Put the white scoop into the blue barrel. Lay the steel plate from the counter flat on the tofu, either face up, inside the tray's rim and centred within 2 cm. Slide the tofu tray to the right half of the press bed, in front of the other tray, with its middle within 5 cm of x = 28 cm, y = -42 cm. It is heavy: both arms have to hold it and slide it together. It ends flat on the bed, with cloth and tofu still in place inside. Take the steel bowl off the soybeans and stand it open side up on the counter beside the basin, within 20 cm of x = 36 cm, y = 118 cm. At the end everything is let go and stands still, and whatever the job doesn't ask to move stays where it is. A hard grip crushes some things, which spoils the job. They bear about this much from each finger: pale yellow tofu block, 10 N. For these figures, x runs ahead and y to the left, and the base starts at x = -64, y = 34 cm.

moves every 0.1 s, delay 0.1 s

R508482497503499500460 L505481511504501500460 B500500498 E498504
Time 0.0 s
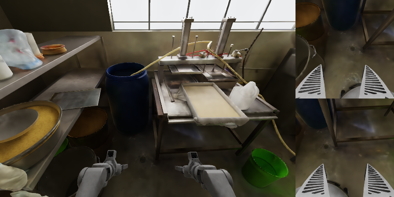C536 R560712344498586550600501501119e552606227 L450713346501587549600498501119e438606230 E500536

R515463494507497501460 L510462521507501500460
R520457489507497501460 L512453525509501500460
R520458487507497501485 L512454524509501500476
R519457488507497501494 L512454524509501500484
R519457488507496500500 L511454525509501500500
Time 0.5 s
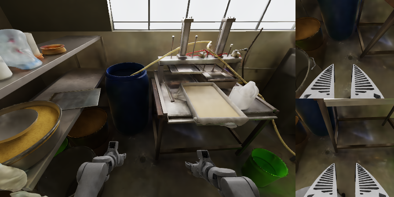C536 R568693342494580560600503506058e558604215 L455694358502580560600498499051e439606229 E500536

R518456490508496500500 L511454525508501500500
R518455491508496501500 L511453525508501500500
R517456490507496501500 L512452527509501500500
R517455491508496501500 L511451528510501500500
R516455491508497501500 L511451527510501500500
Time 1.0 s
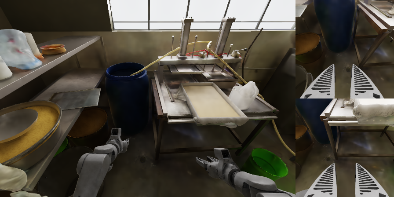C536 R578670338490571570599503512058e567598201 L462671370504570572600498496049e441607231 E500536

R516456490508497501500 L511451527509501500500
R516456490508496501500 L511451528509501500500
R516456490507496501500 L511451528510501500500
R515456491507496501500 L511451528510501500500
R516456492508497501500 L511449529510501500500
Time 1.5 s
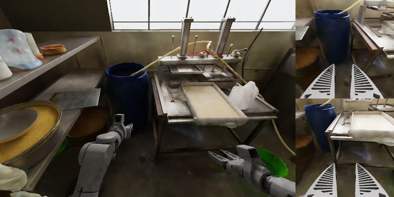C536 R588647334484560578598502518058e572591191 L468648384506557582600498494049e442607237 E500536

R516456492508497501500 L511448529510501500500
R516456491508496501500 L511449528510501500500
R516455492508496501500 L511449528510501499500
R517456492508497501500 L511448528510501499500
R516455492508497501500 L512447529510501500500
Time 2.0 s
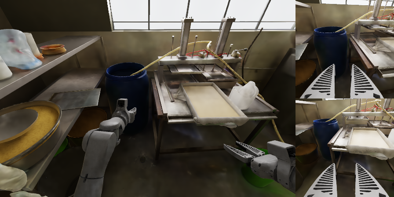C536 R597624330479548585597500524058e574587186 L474624397509544590600498491049e444607246 E500536

R516456492508497501500 L512448528510501500500
R510475495504498500500 L506468518506500500500
R503493499 L501487507
L500498501
L500500500
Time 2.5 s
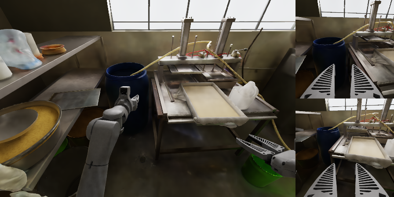C536 R602610327476541588596499527058e576586185 L478609405510534593599499490049e445606254 E500536

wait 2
B504496495
B507493490
B511490486
B514487483
B516485482
B517485482
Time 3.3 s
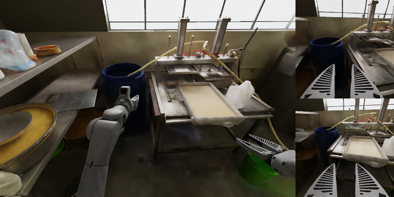C536 R603612322475541588596499527058e577587180 L479610400509534594600499490049e446608248 E500536

B517485482
B517485482
B517485482
B517484482
B517484482
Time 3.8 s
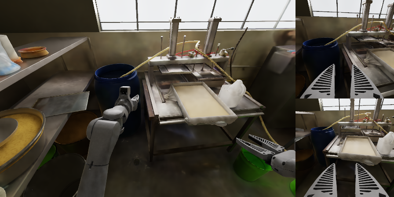C536 R601608329475541588596499527058e576584188 L477607408509534593600499490049e445604256 E500536

B517484482
B517484482
B517485482
B517485482
B517485482
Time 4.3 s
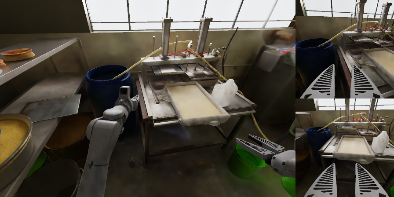C536 R606612329475541588596499528058e581588187 L481611406509534594600499491049e449608254 E500536

B517485482
B517485482
B517485482
B517485482
B517485482
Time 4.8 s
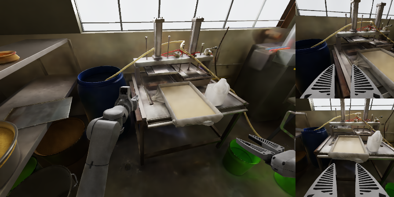C537 R602612327475541588596499527058e576588185 L478611405509534593600499490049e445608253 E500536

B518484482
B518484482
B518484482
B518485482
B517485482
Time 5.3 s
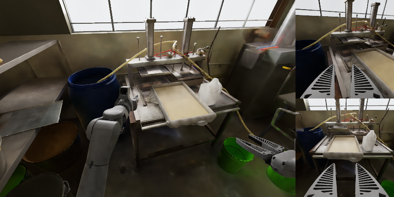C536 R603613328476541588596499527058e576588186 L479611407510534593599499489049e446609255 E500536

B517485482
B517485482
B517485482
B517485482
B517485482
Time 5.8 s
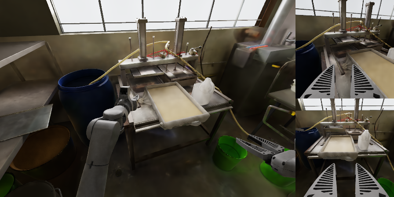C536 R604611329476541588596499527058e579586187 L480609407510534593600499490049e448607255 E500536

B517485482
B518485482
B518485482
B518485481
B518485482
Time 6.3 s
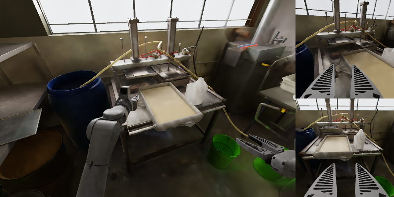C536 R605613328476541588596499527058e579588186 L481611407510534593599499490049e448609255 E500536

B517485482
B517485482
B517485482
B517485481
B518485482
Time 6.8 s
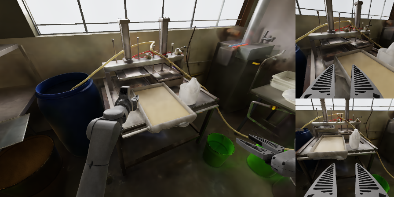C536 R601613325476541588596499527058e575588183 L477611404510534593599499490049e444609252 E500536

B518485482
B518485482
B518485482
B517485482
B517485482
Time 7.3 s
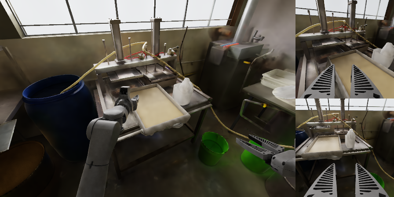C536 R603610329475541588596499527058e578586187 L479609407509534593600499490049e447606255 E500536

B517485482
B517486482
B518486482
B518486482
B518486482
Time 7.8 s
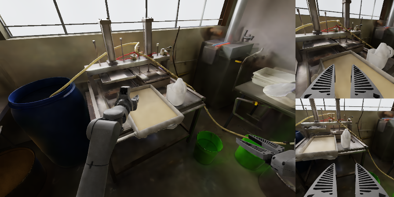C536 R603610326475541588596499527058e577586185 L479608405509534593600499490049e446606253 E500536

B518485482
B518485482
B518485482
B518485482
B517485482
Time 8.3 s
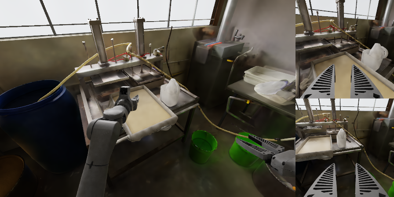C536 R602611330475541588596499528058e577587188 L478610408509534594600499491049e446608255 E500536

B517486482
B517486482
B517486482
B518486482
B518486482
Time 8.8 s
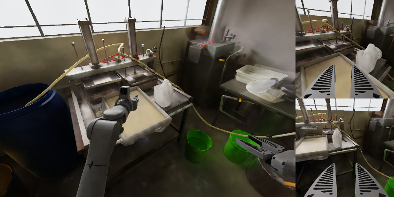C537 R601613326476541588596499527059e575588184 L478611405510534593599499490049e445609253 E500536

B518485482
B518485482
B518485482
B518486482
B518486482
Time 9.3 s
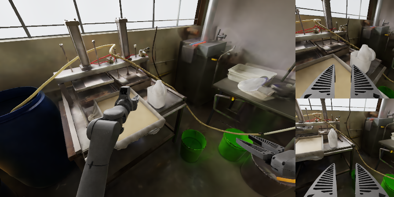C536 R603609329474541588596499529059e579584187 L478607406508534594600499491049e447605254 E500536

B518486482
B517486482
B517486481
B517486482
B518486482
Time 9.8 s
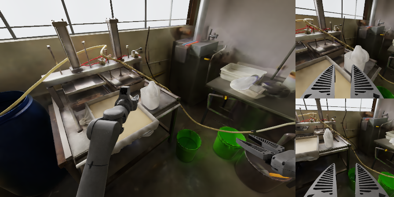C536 R604612330475541588596499528059e579587188 L480610408509534594600499491049e448608256 E500536

B518486482
B518486482
B518486482
B518486482
B518486482
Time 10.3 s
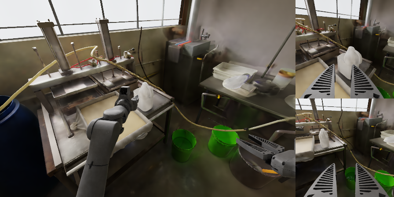C536 R604614330474541587596499529059e581590188 L479613407508534594600499492049e449610254 E500536

B518486482
B518486482
B518486482
B518486482
B517486482
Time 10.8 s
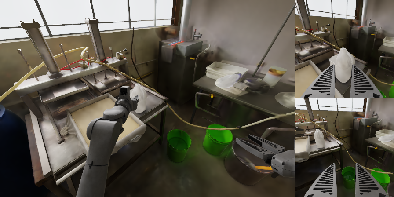C536 R603613328475541588596499528059e579588186 L478611406509534594600499491049e447609253 E500536

B517486482
B517486482
B514490487
B511493492
B507496496
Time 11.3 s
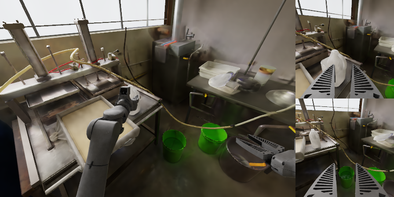C536 R603612327475541588596499528059e579587185 L479610404509534594600499491049e447608252 E500536

B505498498
hold
hold
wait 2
L501502504e500499503
L504507512499498500500e501498511
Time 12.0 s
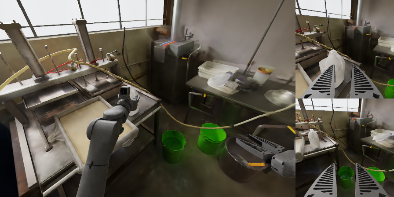C536 R603613328474541587596499529059e580589186 L477612404507534594600499492049e448609252 E500536

L507512522499495499500e502496520
L509516528499493499500e503494527
L506520530498492499500e504491531
L503522528497491500500e504490533
L499522524496490500500e505489531
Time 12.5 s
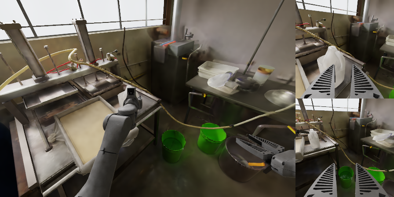C536 R603613328474541587596499529059e580589186 L480622415498538592600498503049e449607262 E500536

L497517517496492500500e504490525
L497509511498495500500e502493516
L499502506e501497507
L500499502
hold
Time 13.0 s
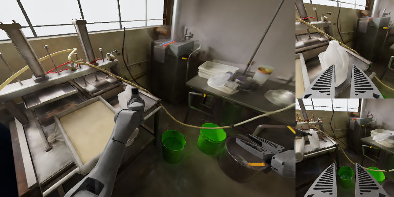C536 R603613328474541587596499529059e580589186 L479629421489543590599499513049e450603271 E500536

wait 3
L500501506
L500504511
L500505514
L499504515
L499504515
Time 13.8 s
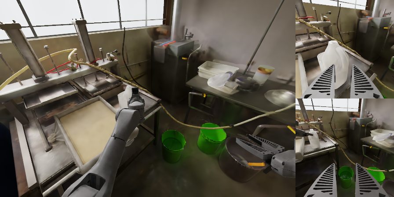C536 R603613328474541587596499529059e580589186 L478630425488543590599499513049e450602274 E500536

L500503510
L500503510
L499505512
L499506514
L499506515
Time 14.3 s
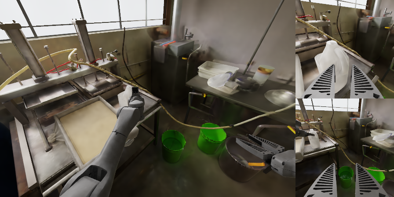C536 R603613328474541587596499529059e580589186 L478633430488543590599499513049e450600278 E500536

L499505515
L499503510
L499500504501500500460
L500500501501500500460
L500501500500500501470e496499502
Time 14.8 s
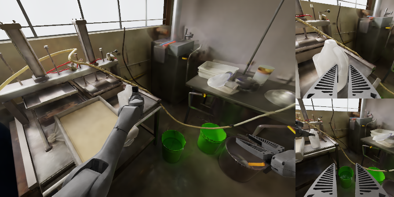C536 R603613328474541587596499529059e580589186 L477634435488542590599499513027e450598282 E500536

L500502499500500501477e496498502
L498502500500500500477
L499502500500500500478
L500483500
L500465499
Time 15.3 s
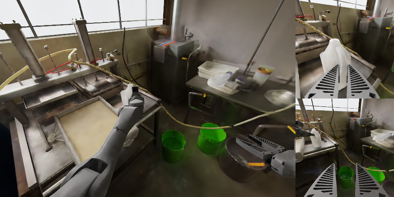C536 R603613328474541587596499529059e580589186 L477634435488542590599499513023e449597282 E500536

L500451501
L502451501
L502451501
L502450501
L503450502
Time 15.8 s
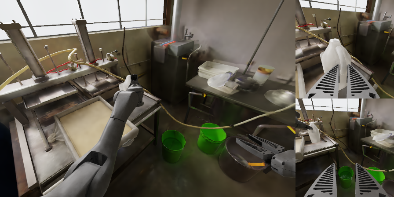C536 R603613328474541587596499529059e580589186 L477613434488542590599499514023e450595286 E500536

L503450502
L503468501
L503485501
L502497500e496497504
L501497500e496497503
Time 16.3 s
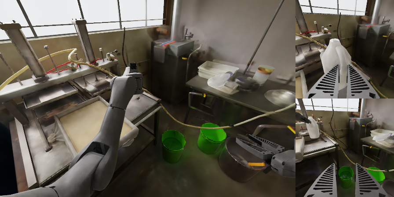C536 R603613328474541587596499529059e580589186 L477599435488542590599499513023e452591291 E500536

L499496501
L500497501
L501498500
hold
hold
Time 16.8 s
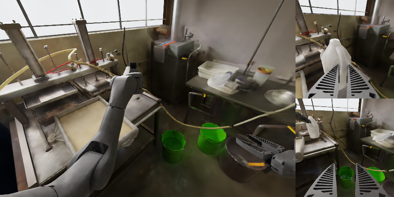C536 R603613328474541587596499529059e580589186 L477598435488542590599499513023e452591291 E500536

hold
hold
L501499498e502500499
L502499491500499502490e504505494
L502500480501498504490e508511486
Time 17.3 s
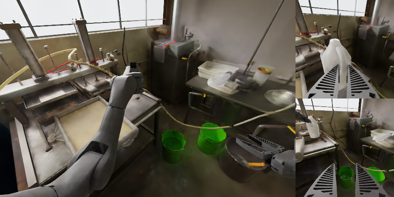C536 R603613328474541587596499529059e580589186 L477597434488541590599499514023e452591290 E500536

L502501468502498505490e510518477
L500500458502497505490e512522469
L496497449502495504490e515523463
L491494441502493503490e517523457
L483492434502492502490e519522452
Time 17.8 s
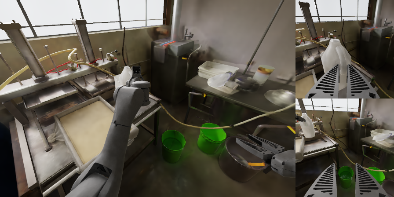C536 R603613328474541587596499529059e580589186 L477593416479534591598507520023e458599277 E500536

L473491429502490500490e519519447
L463492424501488498490e519516445
L454495422499486496490e519511445
L446499421498484495490e519506447
L443503421497484494490e518503449
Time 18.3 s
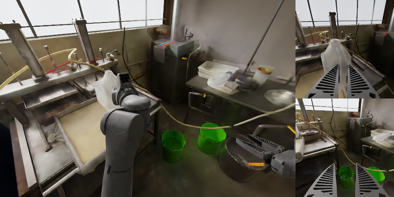C536 R603613328474541587596499529059e580589186 L460585380460531586591504541023e468607253 E500536

L443508424495484494490e516499454
L447511430494485494490e514497460
L455512440495487495490e511496466
L466512454496491496490e508496473
L480510471497495498490e505497483
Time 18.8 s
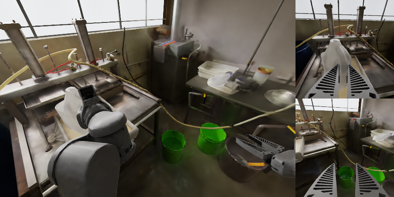C536 R603613328474541587596499529059e580589186 L435586346443540572578499562023e475607235 E500536

L493506488498498499490e503499494
L499503497
L500502499
hold
hold
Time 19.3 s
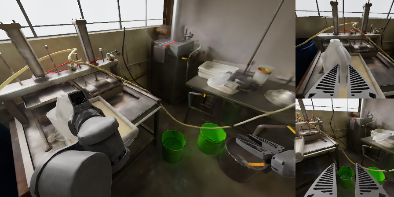C536 R603613328474541587596499529059e580589186 L431588341441542570576499565023e476606230 E500536

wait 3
B505504503
B509508507
B512511510
B514514510
B515516511
B515516511
B514517512
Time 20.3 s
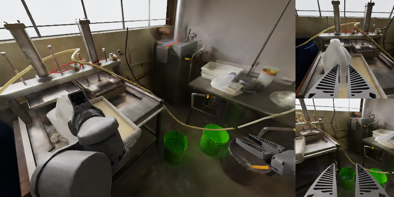C536 R602614326474541587596499529059e578590183 L430589340442542570577499564023e474607229 E500536

B514517512
B513518512
B513518511
B513518511
B514518511
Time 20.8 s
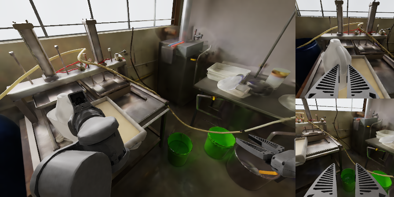C537 R601613327475541588596499528059e577588185 L430587342442542570577499564023e473605231 E500536

B514518512
B514518512
B514519512
B513519512
B513519511
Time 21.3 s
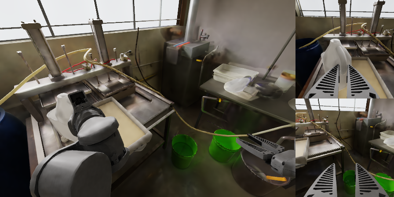C537 R600614327474541587596499529059e577589185 L428588340442542569576499565023e472606230 E500536

B513518511
B513518511
B514518512
B514518512
B514518512
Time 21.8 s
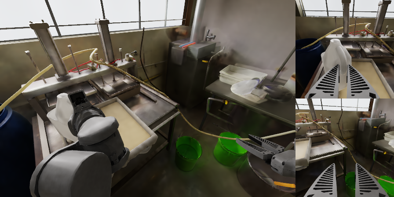C536 R604613329474541587596499529059e580588187 L433587343442542570577499564023e476605232 E500536

B514518511
B513518512
B513518512
B513518512
B514518511
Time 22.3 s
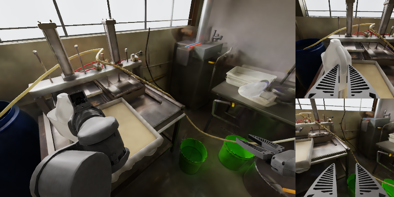C535 R600609327474541588596499528059e576584185 L429583342442542570577499564023e472601231 E500536

B514518511
B514519512
B514519512
B514519512
B514518511
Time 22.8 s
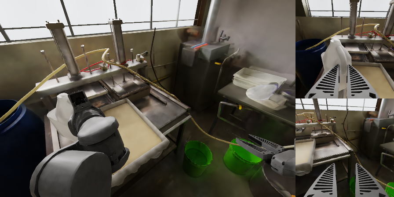C536 R604610326474541587596499529059e581586184 L433585339442542569576499565023e477603229 E500536

B514518511
B513518511
B513518512
B513518512
B514518512
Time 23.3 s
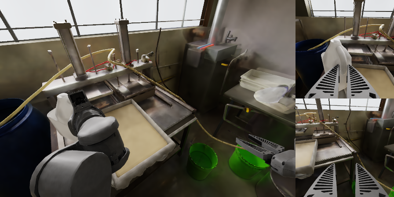C536 R601612330474541588596499529059e577588187 L430587344442542570577499564023e473605233 E500536

B514518512
B514518512
B514518512
B514518511
B514518511
